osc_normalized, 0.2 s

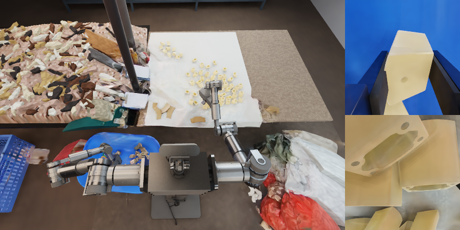R 614 -278 282, 12 -18 -98, 84 54 0, 80. L 99 443 52, -53 -28 -80, -84 2 55, 25. Camera -151 29 1518, 47 -1 -88, -2 -100 0

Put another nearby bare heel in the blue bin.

[0.005, -0.005, -0.026, -0.003, 0.012, 0.007, -0.46, -0.004, 0.003, -0.021, 0.007, 0.017, 0.003, -0.10]
